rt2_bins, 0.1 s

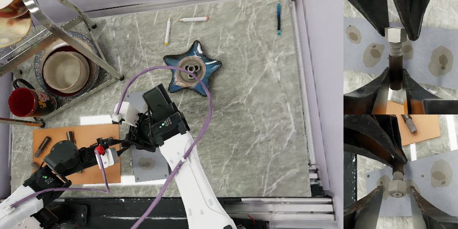R 283 -2 111, -23 82 -52, 91 0 -40, 45. L 265 46 81, 33 -81 -48, -94 -33 -9, 20. Camera 304 -194 707, 10 15 -98, 3 -99 -14

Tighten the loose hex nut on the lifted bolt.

0 128 128 128 128 128 128 127 128 128 128 128 128 128 255
